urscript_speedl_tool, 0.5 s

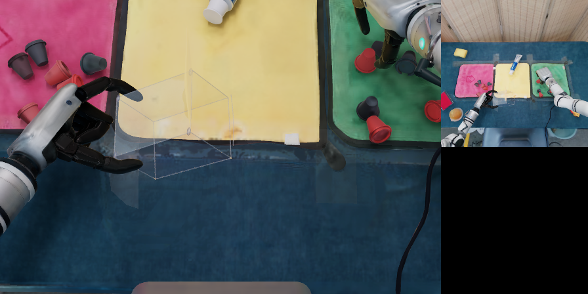R 206 800 529, -23 97 -6, -25 0 97, 46, tips -11 91 130, -22 128 150, -26 80 94, -40 82 78, -56 82 70. L -104 762 382, 99 13 4, -4 -1 100, 80, tips 16 79 139, 30 148 147, 28 79 83, 42 83 73, 66 79 80. Camera 851, 0 90 43, 100 0 0

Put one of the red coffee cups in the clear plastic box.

speedl(in_tool([-0.011, 0.001, 0.058, 0.00, 0.00, 0.00]), a=5) # right
rq_move(145) # right
set_thumb([0.000, 0.000, 0.000]) # right
set_index([0.000, 0.000, 0.000]) # right
set_middle([0.000, 0.000, 0.000]) # right
set_ring([0.000, 0.000, 0.000]) # right
set_little([0.000, 0.000, 0.000]) # right
speedl(in_tool([-0.003, 0.002, 0.002, 0.00, 0.00, 0.01]), a=5) # left
rq_move(78) # left
set_thumb([0.000, 0.000, 0.000]) # left
set_index([0.000, 0.000, 0.000]) # left
set_middle([0.000, 0.000, 0.000]) # left
set_ring([0.000, 0.000, 0.000]) # left
set_little([0.000, 0.000, 0.000]) # left
